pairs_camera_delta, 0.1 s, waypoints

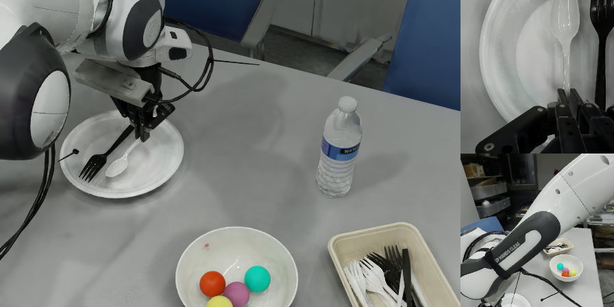R -162 -38 1150, -6 76 65, -87 -36 34, 9. Camera 835, 0 -71 -71

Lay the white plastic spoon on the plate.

position x=+1 y=+9 z=+12 rotation rx=-0.2 ry=+1.1 rz=-0.1 grip=-9
